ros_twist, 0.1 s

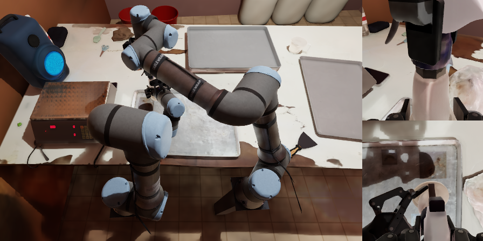R 547 166 303, 0 0 -100, 99 -10 0, 33. L 552 167 209, 81 40 -43, 44 -90 0, 58. Camera -147 48 1024, 50 -3 -87, -5 -100 0

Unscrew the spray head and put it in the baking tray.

right_twist: {linear: {x: 0.001, y: 0.002, z: 0.050}, angular: {x: 0.00, y: 0.00, z: 0.00}}
right_gripper: {position: 0.000}
left_twist: {linear: {x: 0.000, y: 0.000, z: 0.000}, angular: {x: 0.00, y: 0.00, z: 0.00}}
left_gripper: {position: 0.019}
